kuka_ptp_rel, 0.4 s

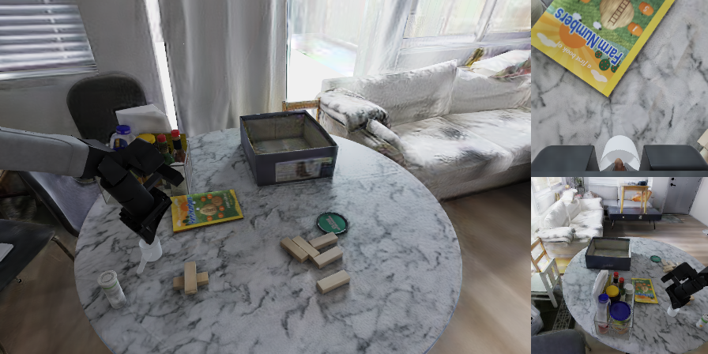R joints -2 109 76 -37 0 0, 385 -10 56, 34 -1 -94, -3 -100 -1, 9. Camera 148 -518 583, 67 47 -58, 58 -81 1

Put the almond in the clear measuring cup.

PTP_REL {A1 -0.07, A2 -0.08, A3 0.07, A4 0.05, A5 -0.07, A6 0.04}
GRIP(5.5)
